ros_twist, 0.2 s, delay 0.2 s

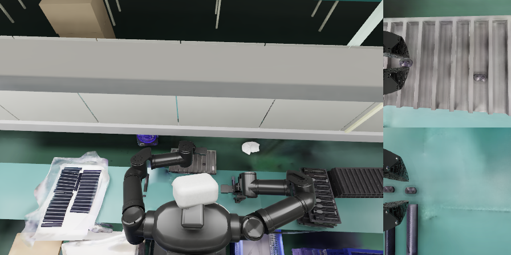R 231 -291 44, 0 0 -100, 100 0 0, 31. L 472 48 90, 10 0 -99, -99 2 -10, 12. Camera -83 7 1436, 52 1 -85, 3 -100 1

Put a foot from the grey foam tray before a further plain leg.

right_twist: {linear: {x: 0.000, y: 0.000, z: 0.000}, angular: {x: 0.00, y: 0.00, z: 0.00}}
right_gripper: {position: 0.032}
left_twist: {linear: {x: 0.036, y: 0.074, z: -0.001}, angular: {x: 0.06, y: -0.10, z: -0.08}}
left_gripper: {position: 0.000}
